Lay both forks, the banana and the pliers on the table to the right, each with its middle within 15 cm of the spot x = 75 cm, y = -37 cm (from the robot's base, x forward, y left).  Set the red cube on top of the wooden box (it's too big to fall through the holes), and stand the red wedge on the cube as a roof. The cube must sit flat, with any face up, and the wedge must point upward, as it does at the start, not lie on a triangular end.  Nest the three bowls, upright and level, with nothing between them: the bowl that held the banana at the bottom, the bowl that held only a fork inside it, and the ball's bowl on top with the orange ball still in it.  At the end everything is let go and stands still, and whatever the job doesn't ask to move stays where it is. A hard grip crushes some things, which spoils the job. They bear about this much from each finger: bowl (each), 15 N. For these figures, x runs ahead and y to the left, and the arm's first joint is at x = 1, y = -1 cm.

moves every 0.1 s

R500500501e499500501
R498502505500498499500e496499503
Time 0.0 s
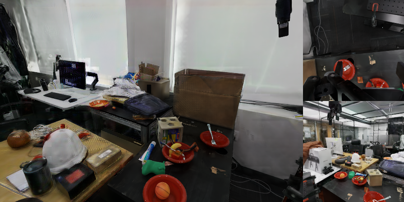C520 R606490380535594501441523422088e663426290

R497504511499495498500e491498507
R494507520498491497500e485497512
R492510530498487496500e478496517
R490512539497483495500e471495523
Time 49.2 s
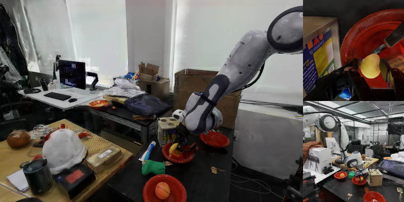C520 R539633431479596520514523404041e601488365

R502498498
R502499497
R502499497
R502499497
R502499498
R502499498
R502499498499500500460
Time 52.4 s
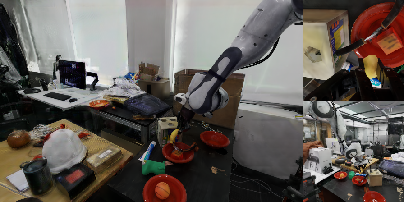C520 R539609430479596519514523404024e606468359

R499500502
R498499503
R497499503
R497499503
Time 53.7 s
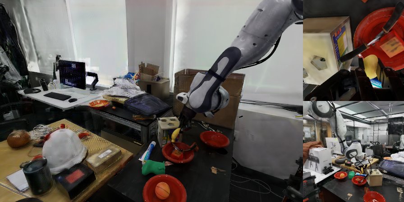C520 R543610433479595522504523403024e607468359

R536511509504516506490
R538512509505517506490
R538510510505519507490
R529507507505515506490
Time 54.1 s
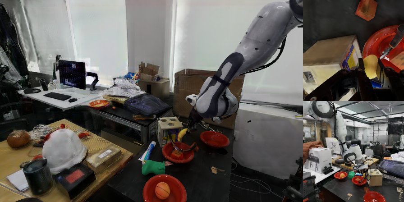C520 R555613437479593529486526405024e609469362

R532508509505517507490
R535509511505520508490
R538510515506523509490
R540512517506524509490
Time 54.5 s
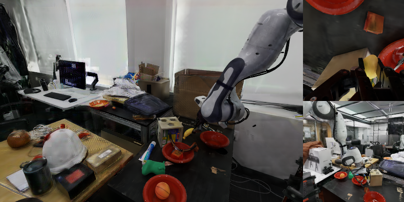C520 R565615442481591537465529411024e611472365

R538512519506524509490
R535512520506525510490
R533511523506524510490
R531512528506523509490
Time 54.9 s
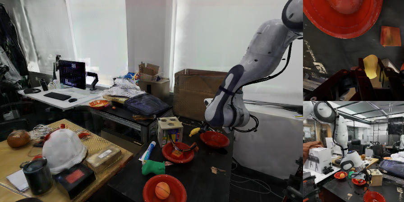C520 R578618448485588545442529424024e614476369

R523510525506518508490
R520511531506518508490
R519512535507520508490
R515510530506516507490
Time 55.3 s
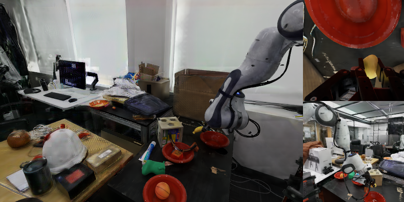C520 R585621455488586550429528435024e616481372

R514511535507517507490
R515512539507519507490e494534506
R513511534506516506490e492530504
R513512539507517506490
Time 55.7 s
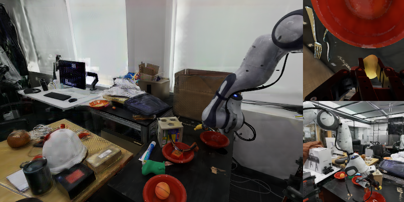C520 R589622464492583555417526450024e615487373

R512514541506519506490
R508513534505516505490
R508514537506517505490
R509516541506519506490
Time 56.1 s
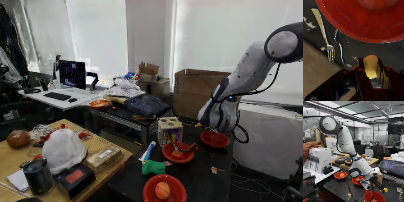C520 R593624474498581559409523466024e611494373

R508515533505515505490
R508519534506514504490
R509523531505513504490
R510523527505511503490
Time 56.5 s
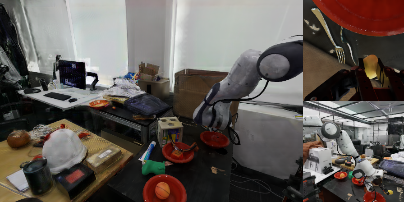C520 R596627482504579561403518483024e604504369

R506526520504506501490
R505529513504503500490
R507529508503501500490
R509527506
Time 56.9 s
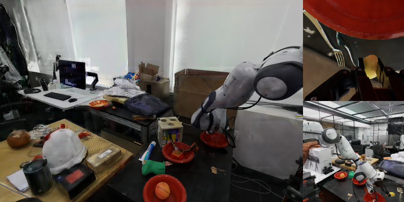C520 R594633486506578562402517487024e601515366

R511521506
R512517506
R512516506
R512517505
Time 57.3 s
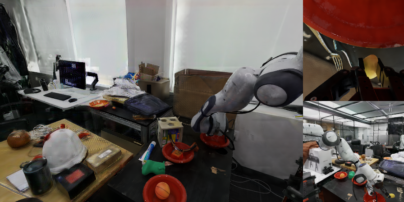C520 R594636487505577563402517487024e602520366

R512518504
R512517503
R512514502
R512511502
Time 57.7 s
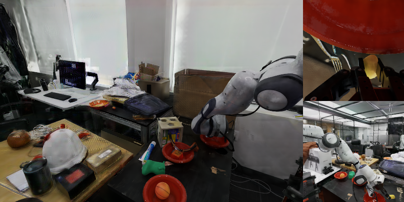C520 R594638487505577563402517487024e602522365

R511509502
R512508502
R512508502
R511508501
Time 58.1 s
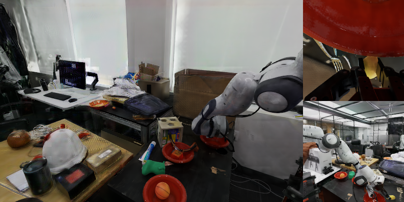C520 R595639487506577563402517487024e602523365

R508506501
R505502502
R502500501
hold
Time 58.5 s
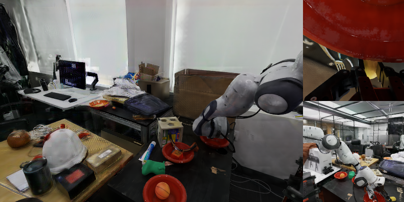C520 R597640488506577564402518488024e604525366

hold
hold
hold
R499500499500500500518
R499500499500500500518
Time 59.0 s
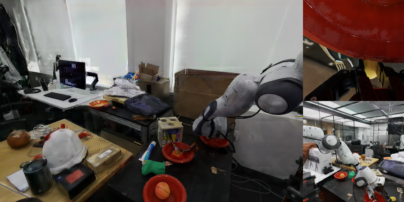C520 R597641488506577564402518488027e604525366

R499500499500500500518
R499499499500500500511
hold
hold
